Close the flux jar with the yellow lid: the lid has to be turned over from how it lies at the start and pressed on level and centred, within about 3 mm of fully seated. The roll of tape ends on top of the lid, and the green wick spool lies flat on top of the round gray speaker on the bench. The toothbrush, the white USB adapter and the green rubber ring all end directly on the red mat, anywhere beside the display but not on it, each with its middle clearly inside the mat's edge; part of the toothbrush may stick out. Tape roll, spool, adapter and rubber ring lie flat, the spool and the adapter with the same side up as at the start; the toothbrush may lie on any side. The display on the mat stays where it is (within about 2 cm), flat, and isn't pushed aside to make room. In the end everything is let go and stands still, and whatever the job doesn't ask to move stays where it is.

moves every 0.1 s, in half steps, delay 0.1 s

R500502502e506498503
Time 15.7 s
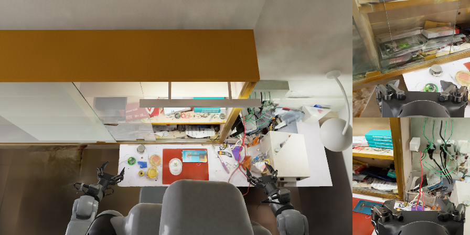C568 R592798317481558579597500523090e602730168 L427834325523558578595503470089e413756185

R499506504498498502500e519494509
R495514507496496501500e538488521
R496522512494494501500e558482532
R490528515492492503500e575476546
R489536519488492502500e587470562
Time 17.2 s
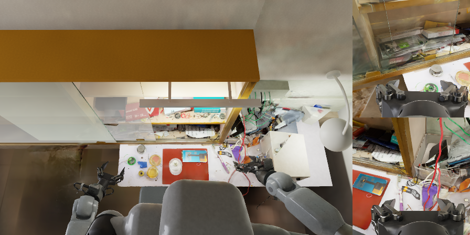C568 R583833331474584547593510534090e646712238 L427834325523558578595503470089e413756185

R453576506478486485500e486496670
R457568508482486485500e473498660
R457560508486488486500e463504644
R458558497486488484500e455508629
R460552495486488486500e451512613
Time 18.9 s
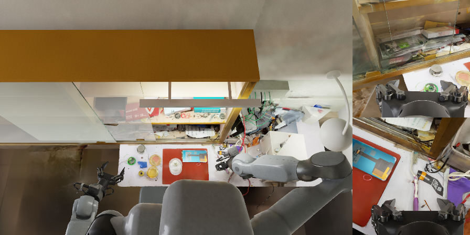C568 R568857331488596524589500545080e632714293 L427834325523558578595503470089e413756185

R497504504500502500460
R497504506500502500467
R497506510500502500479
R497510510500502500490
R497512508
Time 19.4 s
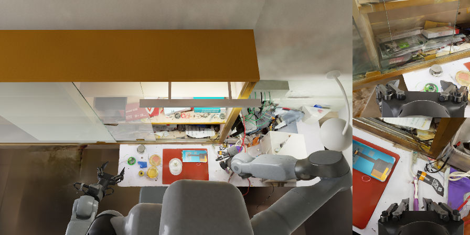C568 R567859332489597523590500543029e631715294 L427834325523558578595503470089e413756185

R497512504
R497512504
R497506504
R498506502
R498510502
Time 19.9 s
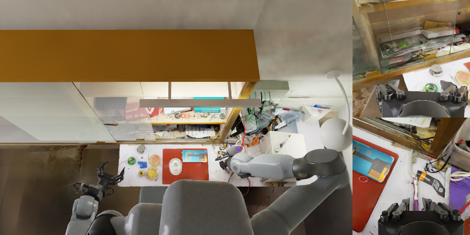C568 R567861332489597523590500543029e630717295 L427834325523558578595503470089e413756185

R500508502
R499506504
R497508504
R497512504
R497512504
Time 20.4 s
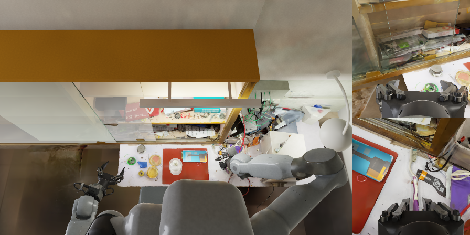C568 R568864332489597523590500543029e629718296 L427834325523558578595503470089e413756185

R497512504
R500500500
R500500500
R502506500
R500504500
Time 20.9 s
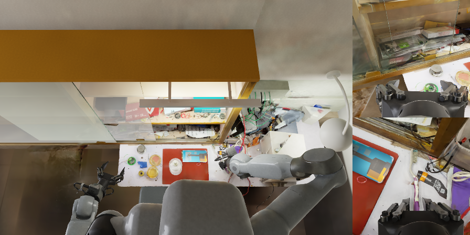C568 R567864333489597523590500543029e629718296 L427834325523558578595503470089e413756185

hold
hold
R500500500500500500471
R500500500500500500471
R500500500500500500482
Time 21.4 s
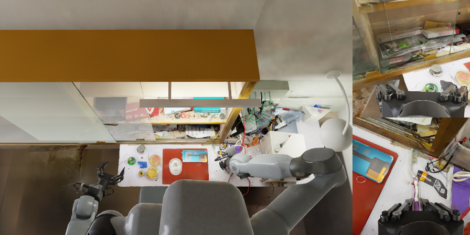C568 R567864333489597523590500543010e629718296 L427834325523558578595503470089e413756185

R500500500500500500490
R501488496500500500490
R501478494500500500490
R477466475500486500490
R455460458502470500490
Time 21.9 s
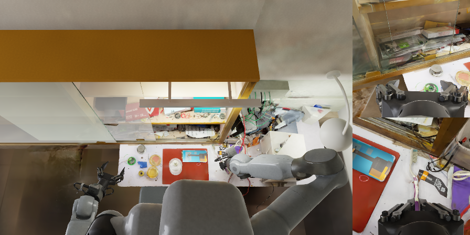C568 R566861330488597523589500546010e628717297 L427834325523558578595503470089e413756185

R427474442502458502490
R414490434500452502490
R404498429498446500490
R403500427498446500490
R430518448500462500490
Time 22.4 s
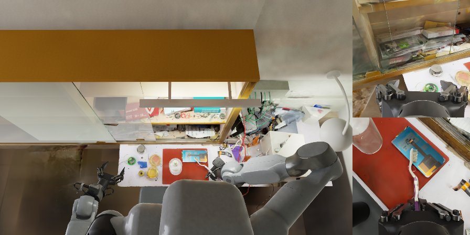C568 R545858315479596517561499579010e623717303 L427834325523558578595503470089e413756185

R460538467500478500490
R488534486500492500490
R497518494
R500506500500500500518
R500502500500500500518
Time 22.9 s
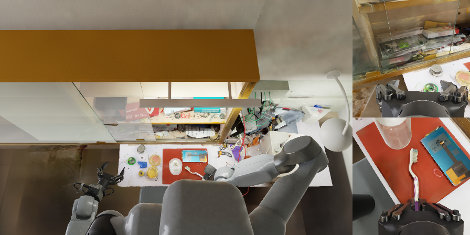C568 R540863311478596514554500584011e617721308 L427834325523558578595503470089e413756185

R500500502500500500515
R500498502500500500505
hold
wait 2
R502488500 L506508501494492499500
R504478497 L512516502488484498500
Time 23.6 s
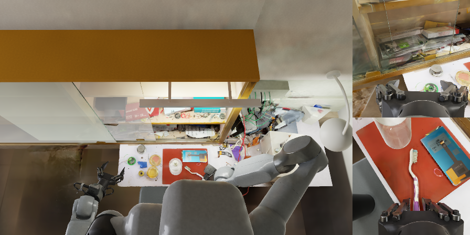C568 R540863311478596514554500584027e617721308 L427834324522559577596503471089e414757185

R522460501502518500500 L531526508476470497490
R542450505506538501500 L541538511464456495490
R547466514508558501500 L558536518463452493485
R550488519510570501500 L558538520463450493490e393540625
R551502515510570503500 L554554505454450498487e395550656
